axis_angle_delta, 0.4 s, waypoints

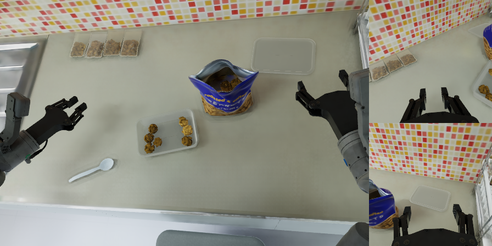R 469 -328 215, 93 25 -27, 26 -96 3, 72. L 467 242 143, 80 -49 -33, -53 -85 -3, 28. Camera 147 -205 778, 38 23 -90, 9 -97 -21

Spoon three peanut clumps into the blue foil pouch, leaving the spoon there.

left position: -12.2 3.1 -7.8; rotation: 0.20 0.23 -0.95 27.0; gripper: 2.6
